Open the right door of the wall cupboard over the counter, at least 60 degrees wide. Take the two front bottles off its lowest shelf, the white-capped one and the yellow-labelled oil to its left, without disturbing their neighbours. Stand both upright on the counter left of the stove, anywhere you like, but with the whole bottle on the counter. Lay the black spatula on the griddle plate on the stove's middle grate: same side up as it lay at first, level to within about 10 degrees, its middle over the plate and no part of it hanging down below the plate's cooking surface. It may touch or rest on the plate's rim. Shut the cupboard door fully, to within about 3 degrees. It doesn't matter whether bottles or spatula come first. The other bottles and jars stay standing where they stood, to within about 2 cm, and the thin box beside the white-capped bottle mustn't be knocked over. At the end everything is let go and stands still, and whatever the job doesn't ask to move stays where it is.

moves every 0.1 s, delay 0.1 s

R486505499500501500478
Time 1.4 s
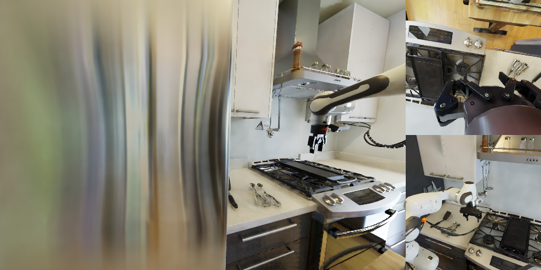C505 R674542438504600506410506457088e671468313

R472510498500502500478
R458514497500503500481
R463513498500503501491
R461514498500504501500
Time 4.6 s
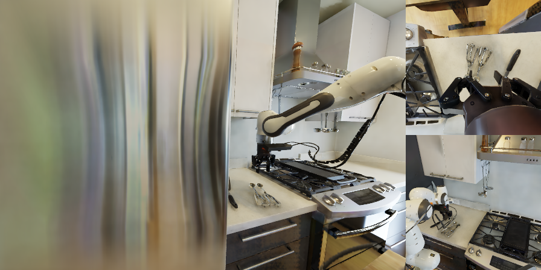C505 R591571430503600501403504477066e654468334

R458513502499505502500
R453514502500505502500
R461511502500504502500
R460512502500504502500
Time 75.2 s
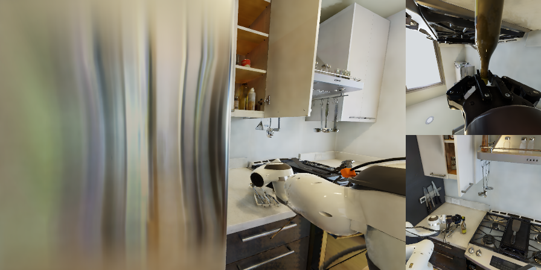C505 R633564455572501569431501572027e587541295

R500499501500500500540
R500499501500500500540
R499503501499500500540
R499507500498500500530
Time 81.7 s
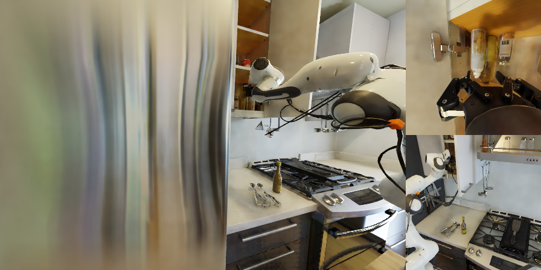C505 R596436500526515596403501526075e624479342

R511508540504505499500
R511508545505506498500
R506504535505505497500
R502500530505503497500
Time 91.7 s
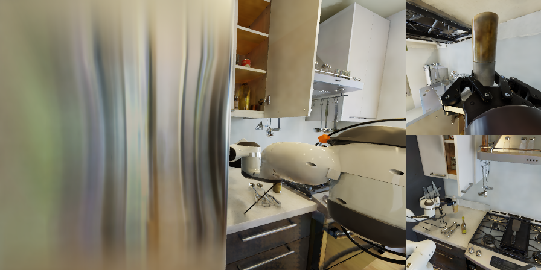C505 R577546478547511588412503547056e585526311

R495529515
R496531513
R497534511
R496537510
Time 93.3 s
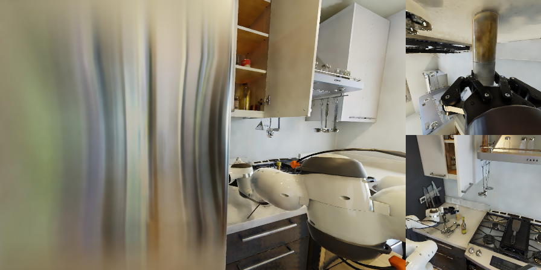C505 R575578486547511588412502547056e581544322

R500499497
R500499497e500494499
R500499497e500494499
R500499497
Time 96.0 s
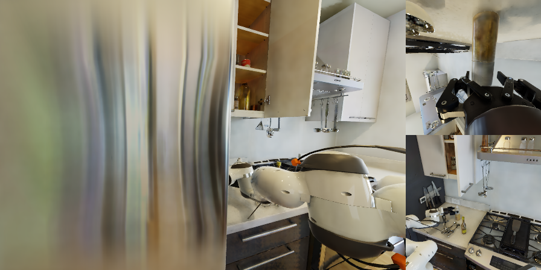C505 R575578485546510588412502547081e582542321

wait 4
R490485484
R482471468
R480455459496501503500
R484446455491502506500
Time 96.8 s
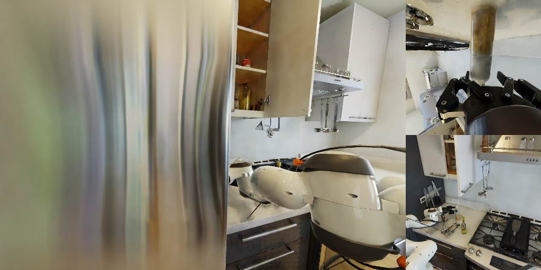C505 R572573482546507588411502546081e582539318

R499445467483504511500
R512448481476505514500
R525452491471505517500
R532455495469504518500
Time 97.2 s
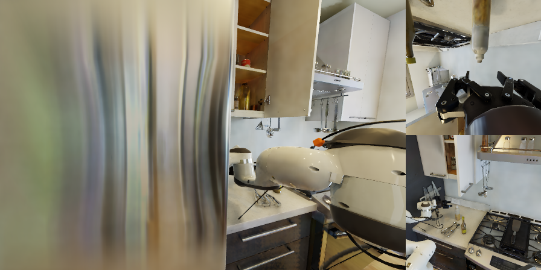C505 R568552472549516586413502549081e587523311

R542462489470500517500
R547469481473496516500
R548485475479493512500e559431484
R545501471484491509500e553449476
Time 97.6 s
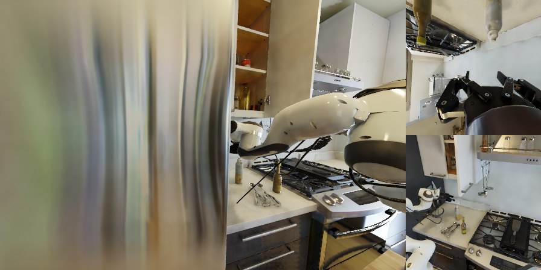C505 R582533472548540578414502551081e599499313

R540510473488489506500
R526514480493491504500
R528510483496491503500
R531506485497490502500
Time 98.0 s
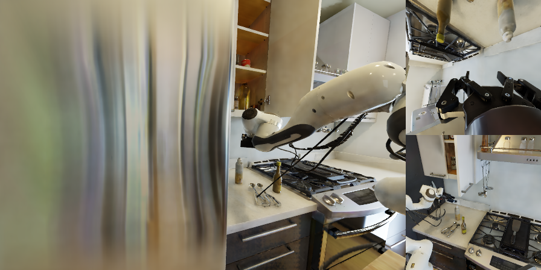C505 R595531465541551576411503546081e612487307

R537501484498489502500
R529503487498491502500
R530503486498491502500
R531502485499490502500
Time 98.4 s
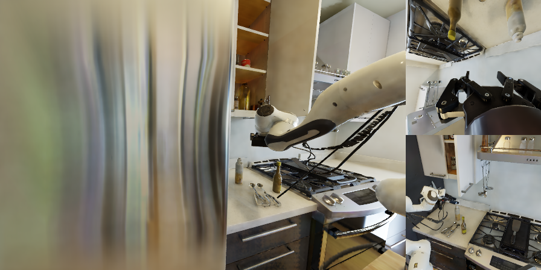C505 R605529462535553577408503540081e620483301

R536499484499489502500
R529501486499491502500
R530501485500491501500
R531499485500491501500
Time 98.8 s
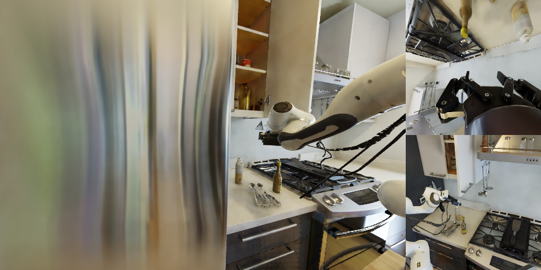C505 R616528458529555578406503533081e628480296

R537497483500490501500
R530497485501492501500
R531496483501492501500
R532495481501491501500
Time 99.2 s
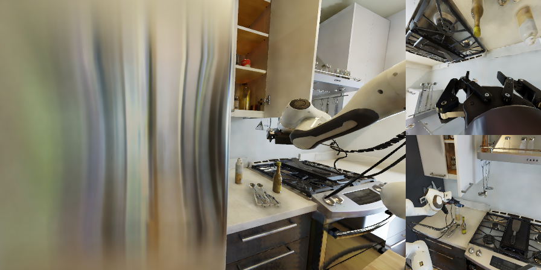C505 R626526455523557579404503526081e636478292

R537493479501490501500
R529495482502492501500
R530495481502492501500
R531495480501492501500
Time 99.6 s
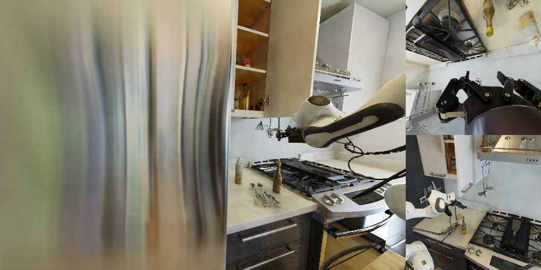C505 R637524452518558580402503519081e645477287

R536493478501491501500
R528494482501492502500
R528494481502492502500
R529494480501491502500
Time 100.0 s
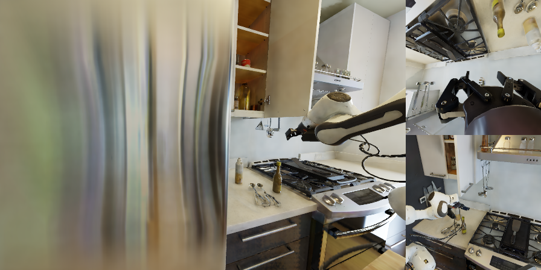C505 R649521448513559580401504513081e655478282

R534493478501491502500
R526495481501492503500
R526493481501491503500
R526490480500490503500
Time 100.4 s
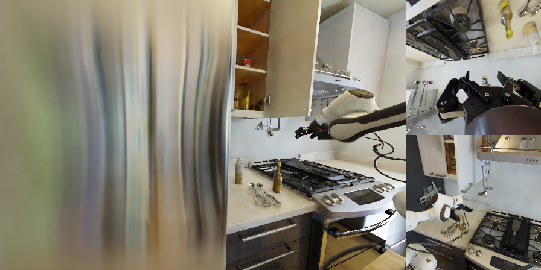C505 R659518444507558581400504506081e665481277

R531487480500488503500
R522489483500490503500
R522477486501485504500
R523464489502480504500
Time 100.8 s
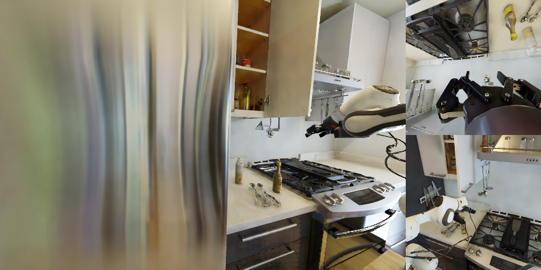C505 R670515441499559581400503497081e677486273

R520450496503475504500
R515442501504472505500
R507439506505471506500
R501438509505470506500
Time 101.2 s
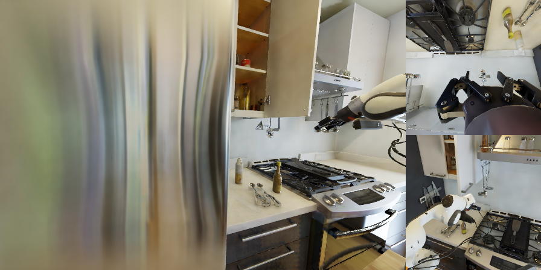C505 R678502440481557580403502476081e695493273

R500437511505470505500
R500436512505471505500
R498435513505471505500
R495436514505471505500
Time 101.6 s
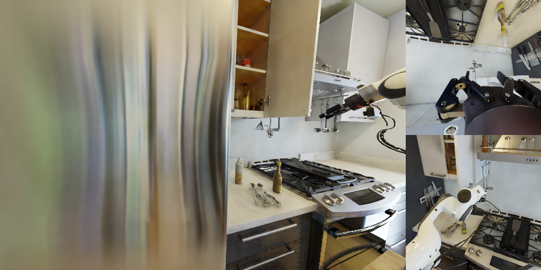C505 R680485443457552574414501450081e713497284

R479440518506472505500
R464445523506472506500
R458459522504478505500
R460472519502484504500
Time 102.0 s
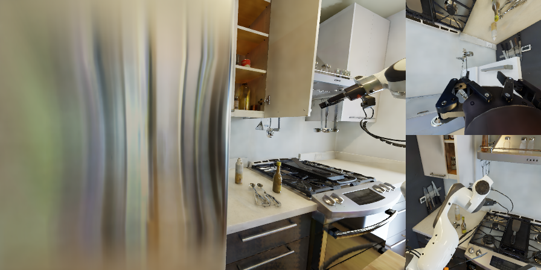C505 R676469447436546562430501428081e723499300

R468482515501490502500
R476487510501494501500
R482489507501496501500
R485491506500496501500
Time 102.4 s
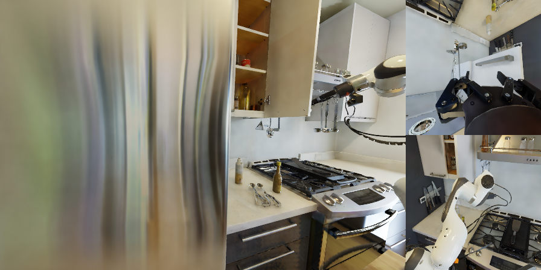C505 R667464452429543555439501421081e726497311

R486492506500496502500
R486492506500496502500
R486493507500497502500
R486493506500497502500
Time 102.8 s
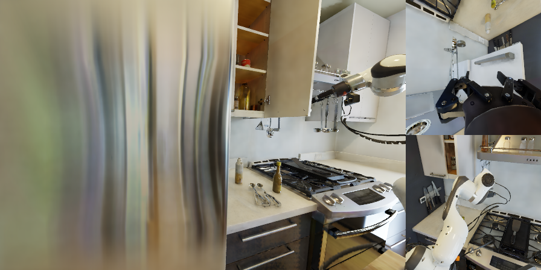C505 R664463453427543554441501419081e725496313

R488493505500497502500
R491494504
R493495504
R494495503
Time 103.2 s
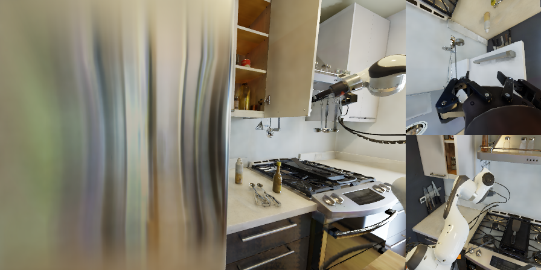C505 R662463453426542552442501418081e725496315

R494495502
R494495502
R495497503
R496498503
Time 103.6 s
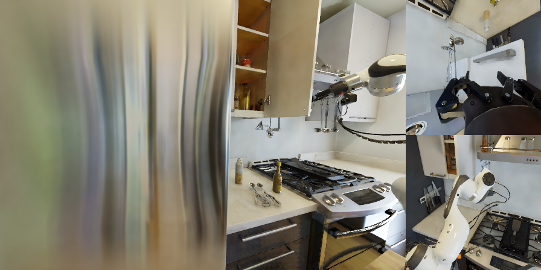C505 R661462453425542552443500418081e725496315

R498499502
hold
hold
hold
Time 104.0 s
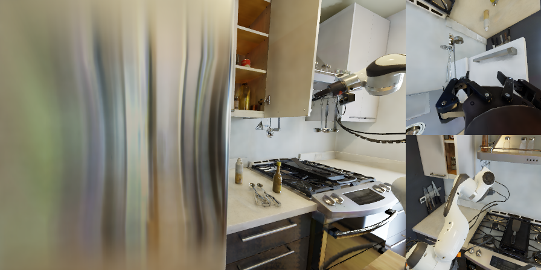C505 R660461454425542551443500418081e724495316

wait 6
R489501493
R479501488
R472501485
R470501484500502500500
R470500485500505501500
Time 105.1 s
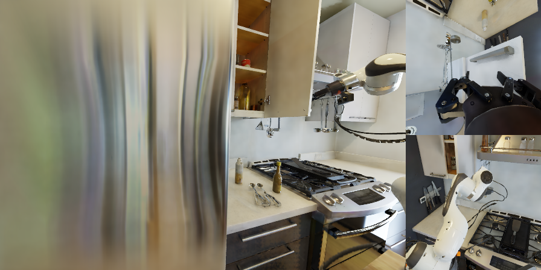C505 R655461452424543550445501416081e724494315

R470501485500507501500
R464502485500510501500
R457503485500512501500
R463504489500511501500
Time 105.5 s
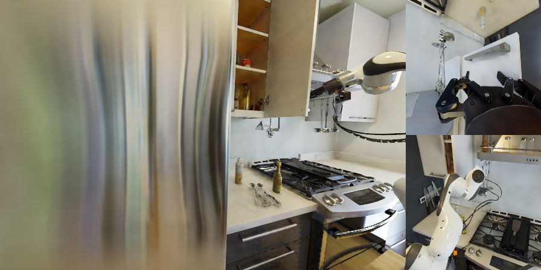C505 R647460448426542552443501418081e722493312

R460505492500513501500
R459505496500514500500
R455505497500515500500
R466505499500513500500
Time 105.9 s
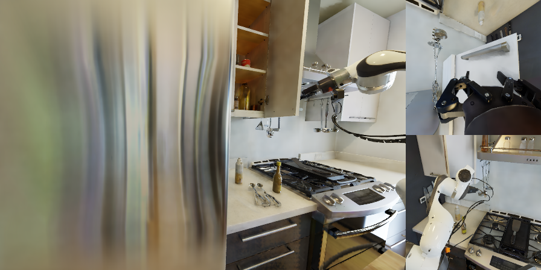C505 R635460445430541558436500423081e717490307

R464505503500513500500
R463505506500514500500
R458504508500516500500
R466503508501514500500
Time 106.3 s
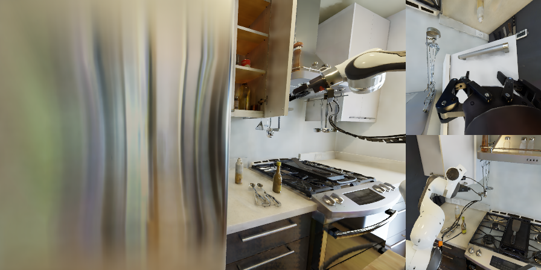C505 R623461444436542564429500429081e710484304

R464503512501514499500
R463503516501514499500
R460502518502515500500
R468502516502513500500
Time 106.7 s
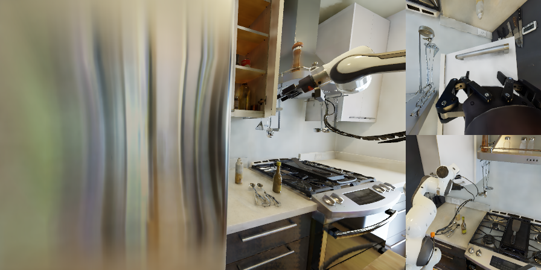C505 R612461446442543570423499437081e700478303

R467501521502514499500
R466499526502514499500
R463496530502515500500
R469495526502513500500
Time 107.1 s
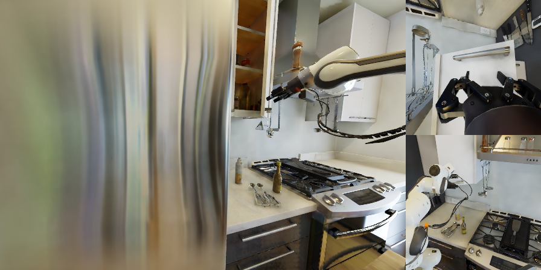C505 R602463450450544575416500445081e688473304

R469496531503513500500
R469495535503513500500
R467494539503514501500
R473494533503511501500
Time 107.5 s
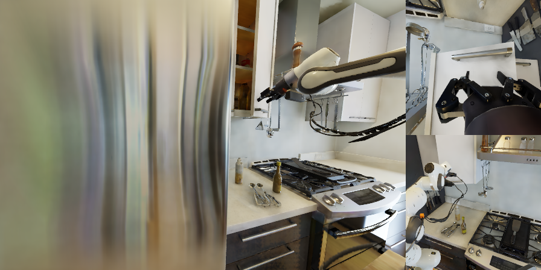C505 R593464456459544580411501454081e676469308

R472494538503512501500
R471494543503511502500
R471495545503511502500
R476495540502509502500
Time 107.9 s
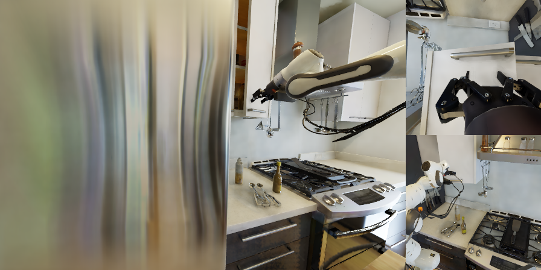C505 R587463464468544584407501463081e667467313

R481494533502508501500
R486493526502507501500
R490492519502507501500
R492492514502506501500
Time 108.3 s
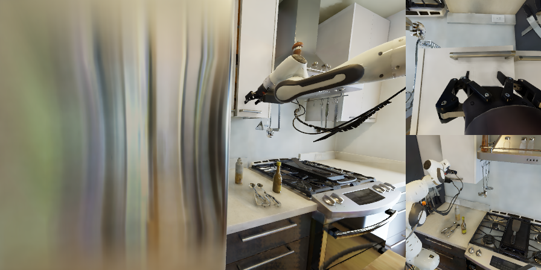C505 R582464473473543586405501469081e660467322

R493493512502505500500
R493494510502505500500
R493495510502505500500
R493496510502504500500
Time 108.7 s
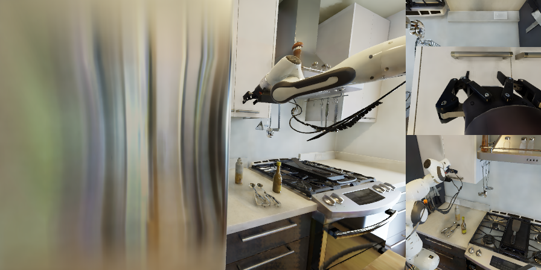C505 R580463477476543587404501473081e658467326

R494496508502504500500
R496496506501503500500
R497495503
R497495501
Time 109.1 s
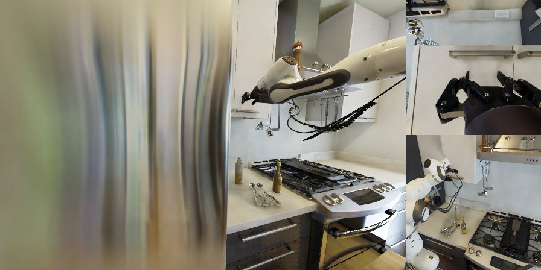C505 R579463479478543587403501475081e656467328

R497495500
R497496499
R498498499
hold
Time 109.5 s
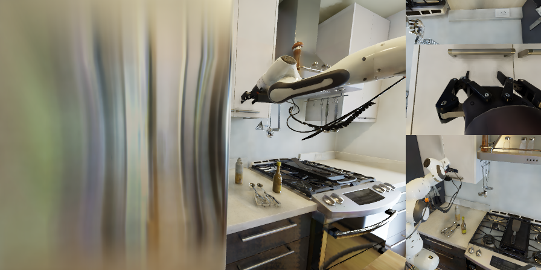C505 R579462479478543588403501476081e656467329

hold
hold
hold
hold
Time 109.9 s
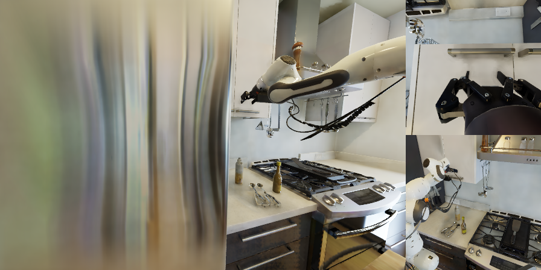C505 R579462479479542588403501476081e656467328

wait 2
R504497486
R508494473
R511493464
R512496465
R513500463
R512503466
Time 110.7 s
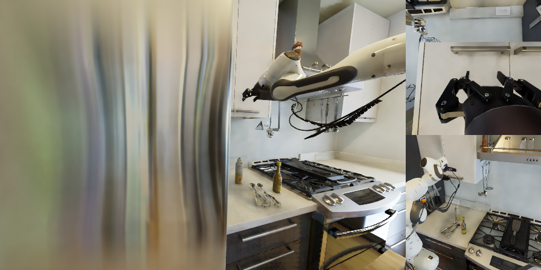C505 R580458474480540589403502477081e657467324

R511505468
R510506471
R509506474
R507506477
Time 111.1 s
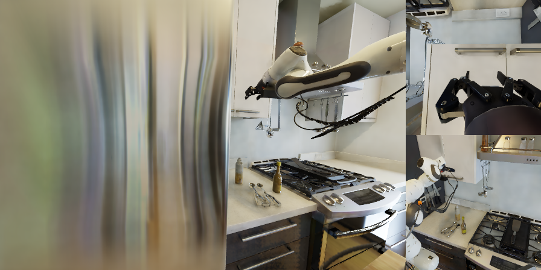C505 R582457468480540589403502478081e659467318

R506506478
R506506479
R506506480498498501500
R505506481498498501500
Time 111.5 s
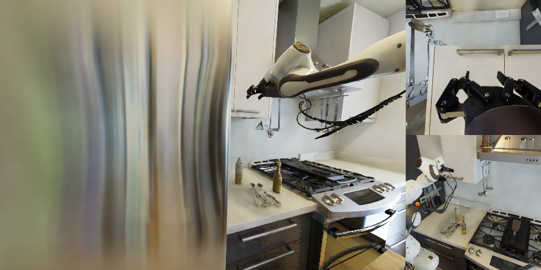C505 R583457464481540589402502478081e660467314

R504506484498498500500
R503506487498498501500
R503507489498498501500
R502507490498498501500
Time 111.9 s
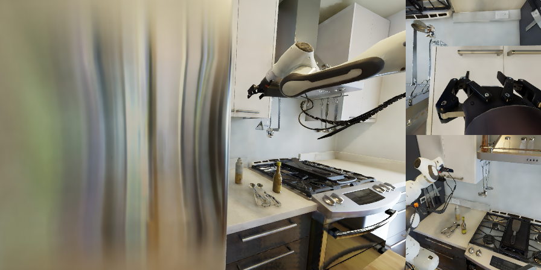C505 R584457462481540590402502478081e660467312

R502506491498498501500
R502506491498498501500
R502504491
R502502493
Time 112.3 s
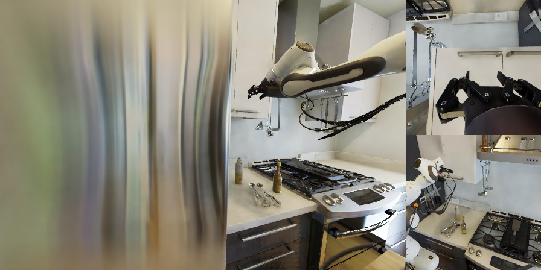C505 R584458461480541589402501478081e661468311

R502501496
hold
hold
R499500503
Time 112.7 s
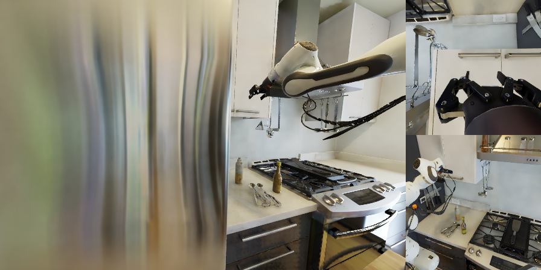C505 R585458459479542589403501477081e662468310

R498499503
R498499503
R498499503
R498499503
R498499503
R498499503
R498498502
R498498502
R499498502
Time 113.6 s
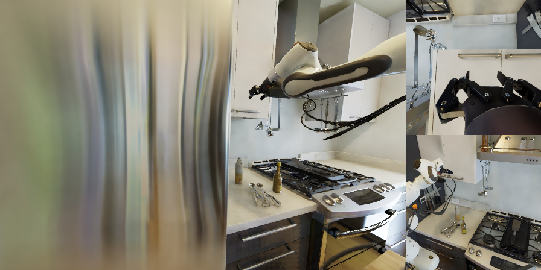C505 R585459459479542588403501477081e662468310

R499498501
R500498501
R500498501
hold
hold
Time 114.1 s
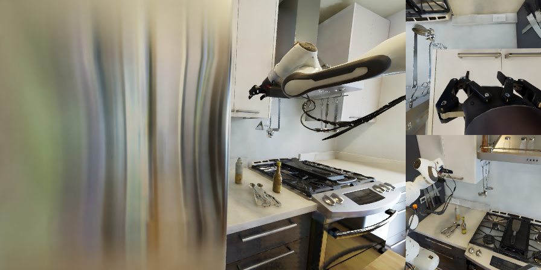C505 R585458460479541589403501476081e661468310

hold
hold
hold
hold
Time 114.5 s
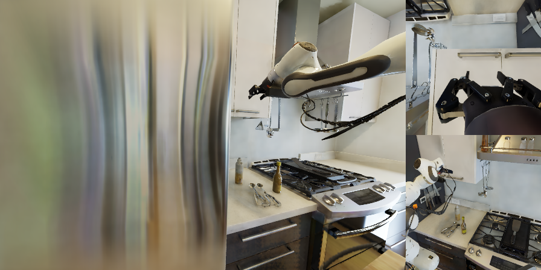C505 R584458460479541589403501476081e661468310

done
